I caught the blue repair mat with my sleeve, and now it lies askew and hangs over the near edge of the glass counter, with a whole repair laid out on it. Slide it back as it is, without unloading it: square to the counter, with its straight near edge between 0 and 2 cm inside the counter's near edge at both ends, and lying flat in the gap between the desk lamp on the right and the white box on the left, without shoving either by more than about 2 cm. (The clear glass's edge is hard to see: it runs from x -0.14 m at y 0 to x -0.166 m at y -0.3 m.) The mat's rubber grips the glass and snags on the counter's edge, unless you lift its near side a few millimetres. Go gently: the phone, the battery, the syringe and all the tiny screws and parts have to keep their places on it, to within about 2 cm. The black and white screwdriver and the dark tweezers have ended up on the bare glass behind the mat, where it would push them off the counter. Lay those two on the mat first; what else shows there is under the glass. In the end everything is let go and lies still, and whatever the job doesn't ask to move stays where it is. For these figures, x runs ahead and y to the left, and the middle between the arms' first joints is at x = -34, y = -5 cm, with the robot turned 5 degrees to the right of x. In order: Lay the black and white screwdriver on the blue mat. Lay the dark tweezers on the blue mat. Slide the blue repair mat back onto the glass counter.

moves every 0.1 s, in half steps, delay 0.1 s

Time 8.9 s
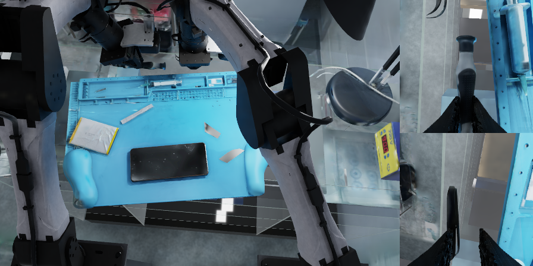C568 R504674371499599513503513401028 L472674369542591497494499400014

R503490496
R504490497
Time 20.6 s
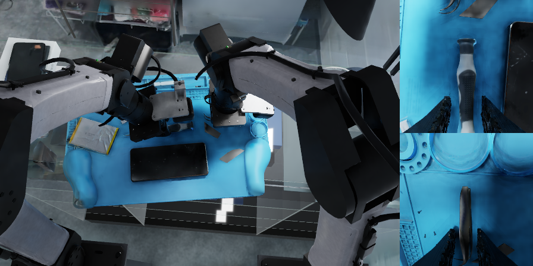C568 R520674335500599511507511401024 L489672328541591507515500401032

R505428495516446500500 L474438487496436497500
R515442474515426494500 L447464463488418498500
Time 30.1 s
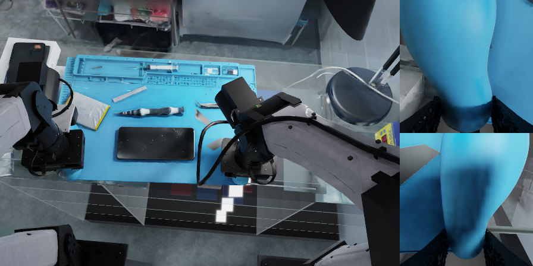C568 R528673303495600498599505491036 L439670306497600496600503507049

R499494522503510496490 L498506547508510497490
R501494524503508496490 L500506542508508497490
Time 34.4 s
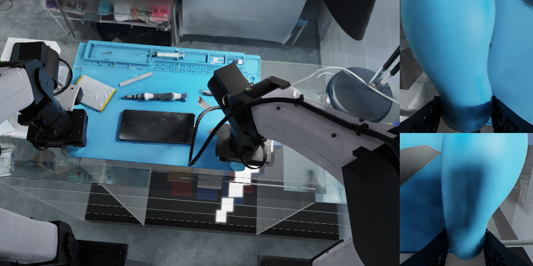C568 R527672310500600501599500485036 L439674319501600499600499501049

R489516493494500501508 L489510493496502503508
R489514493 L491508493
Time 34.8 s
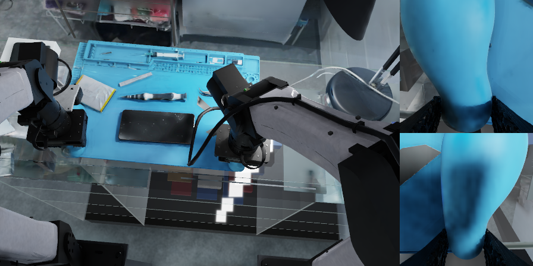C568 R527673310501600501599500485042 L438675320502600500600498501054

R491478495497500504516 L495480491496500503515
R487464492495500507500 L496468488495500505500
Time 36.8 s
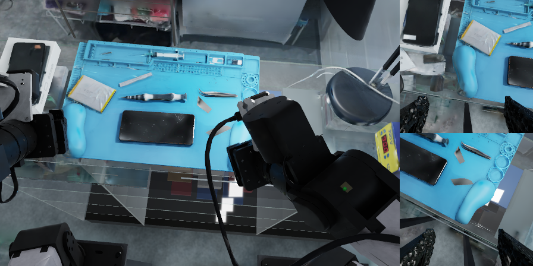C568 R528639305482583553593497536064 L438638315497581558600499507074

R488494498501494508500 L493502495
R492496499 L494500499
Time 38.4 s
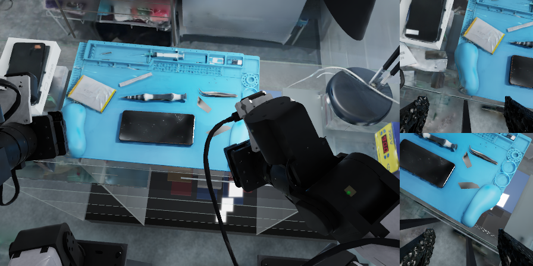C568 R526637305477582553592500540064 L437639314495582558600499510074

hold
hold
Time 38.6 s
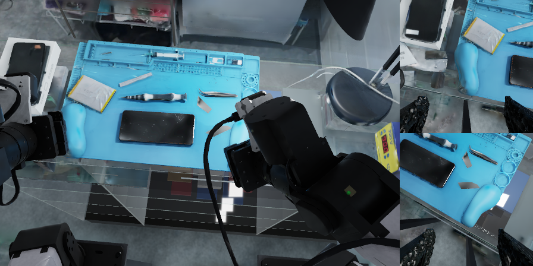C568 R526637305477582553592500540064 L437639314495582558600499510074

done
